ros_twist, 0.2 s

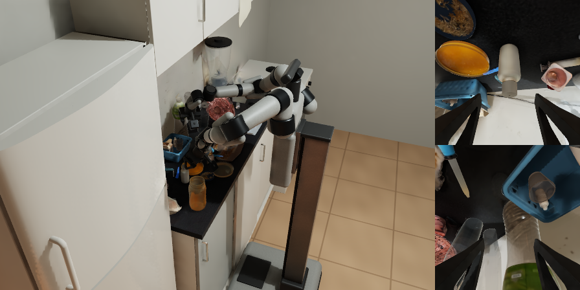R 524 -121 156, 23 -25 -94, 78 62 3, 59. L 385 157 122, 49 -9 -87, 19 98 0, 64. Camera -282 1478 1236, 31 -77 -56, -93 -37 0

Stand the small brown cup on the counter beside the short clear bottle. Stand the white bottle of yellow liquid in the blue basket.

right_twist: {linear: {x: 0.098, y: 0.113, z: -0.167}, angular: {x: 0.37, y: 0.31, z: -0.95}}
right_gripper: {position: 0.059}
left_twist: {linear: {x: -0.001, y: 0.000, z: 0.002}, angular: {x: 0.00, y: 0.00, z: 0.00}}
left_gripper: {position: 0.064}
